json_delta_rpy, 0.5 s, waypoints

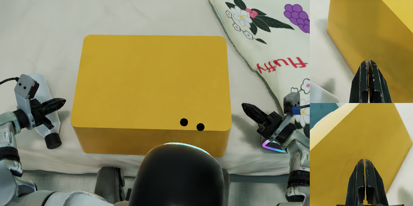R 364 -140 600, 54 84 -9, 68 -50 -54, 0. L 269 349 606, 74 -51 -43, -43 -86 29, 0. Camera -1 -3 1351, 39 13 -91, 23 -97 -3

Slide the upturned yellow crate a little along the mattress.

{"right": {"position": {"x": -6.7, "y": 28.1, "z": 0.4}, "rotation": {"roll": 1.6, "pitch": -3.0, "yaw": 3.9}}, "left": {"position": {"x": 5.1, "y": -24.6, "z": 2.0}, "rotation": {"roll": 1.4, "pitch": -3.5, "yaw": -6.2}}}
